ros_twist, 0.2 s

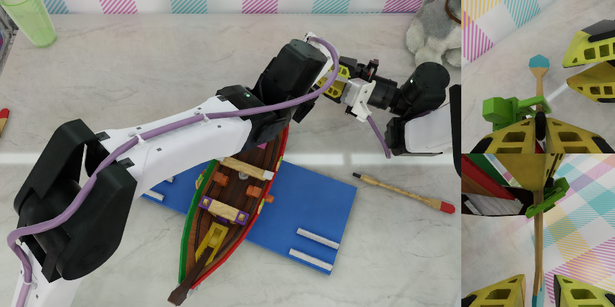R 510 -158 96, 40 92 4, 48 -25 84, 20. L 469 -96 135, 78 -30 -55, -52 -79 -31, 7. Camera 12 2 714, 46 3 -89, 1 -100 -2

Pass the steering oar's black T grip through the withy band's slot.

right_twist: {linear: {x: 0.000, y: 0.000, z: 0.000}, angular: {x: 0.00, y: 0.00, z: 0.00}}
right_gripper: {position: 0.021}
left_twist: {linear: {x: -0.002, y: 0.001, z: 0.001}, angular: {x: 0.53, y: -0.20, z: -0.37}}
left_gripper: {position: 0.000}
